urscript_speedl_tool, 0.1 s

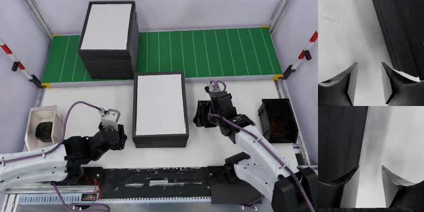R 136 870 390, -35 73 58, 93 30 19, 38. L -191 887 328, 30 63 72, 95 -12 -29, 39. Camera 953, -3 89 46, 100 4 0

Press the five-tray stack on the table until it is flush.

speedl(in_tool([-0.158, -0.046, 0.027, 0.12, -0.01, -0.20]), a=5) # right
rq_move(138) # right
speedl(in_tool([-0.003, -0.029, 0.095, 0.12, -0.18, -0.19]), a=5) # left
rq_move(136) # left
